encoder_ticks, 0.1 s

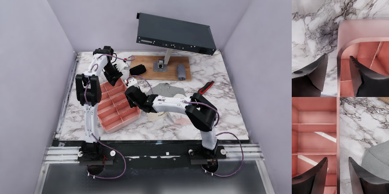R joints 60 114 77 -4 24 18, 308 107 82, 70 38 -61, 49 -87 1, 40. L joints -7 133 118 -70 15 53, 448 244 63, 5 -26 -97, -87 -48 8, 40. Camera -167 40 936, 49 -1 -87, -2 -100 0
2727,3342,2919,2006,2324,2258,40,1972,3561,3393,1248,2218,2657,40

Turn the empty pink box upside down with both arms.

2732,3346,2895,2017,2329,2266,40,1972,3568,3397,1246,2219,2659,40
